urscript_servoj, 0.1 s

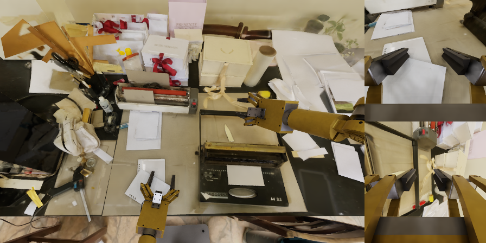R joints -16 56 31 -94 44 89 -27, 631 -222 206, 64 13 -76, 77 -7 64, 43. L joints 70 96 -12 -86 36 91 -77, 422 84 13, 81 -12 -58, -21 -97 -8, 76. Camera 306 34 703, 47 -5 -88, -4 -100 4
servoj([-0.2705, 0.9802, 0.5453, -1.6368, 0.7624, 1.5540, -0.4674]) # right
rq_move(135) # right
servoj([1.2298, 1.6688, -0.2020, -1.5018, 0.6360, 1.5817, -1.3399]) # left
rq_move(43) # left

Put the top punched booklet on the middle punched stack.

rq_move(130) # right
servoj([1.2508, 1.6664, -0.1894, -1.5211, 0.6512, 1.5986, -1.3384]) # left
rq_move(45) # left
